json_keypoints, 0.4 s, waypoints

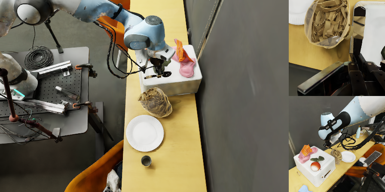R 748 -7 260, 11 -14 -98, -12 98 -15, 9. Camera 638 -597 1190, 2 45 -89, 100 -6 0
{"arm": {"points": [735.0, 9.4, 378.1, 749.9, -21.6, 262.2, 746.3, 7.1, 257.8]}}

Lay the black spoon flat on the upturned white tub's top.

{"arm": {"points": [794.0, 64.5, 309.6, 809.1, 35.7, 193.6, 807.8, 55.4, 190.3]}}
